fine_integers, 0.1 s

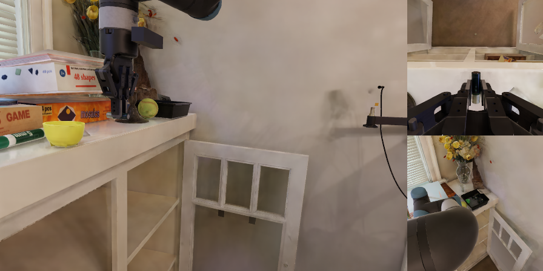R 630 -236 52, -1 0 -100, 25 97 -1, 13. Camera 458 325 103, -2 -98 -18, -100 1 6
62961,-23595,5236,-3927,-31111,78,1268

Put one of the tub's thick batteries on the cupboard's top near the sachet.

62966,-22990,4921,-3911,-31100,49,9
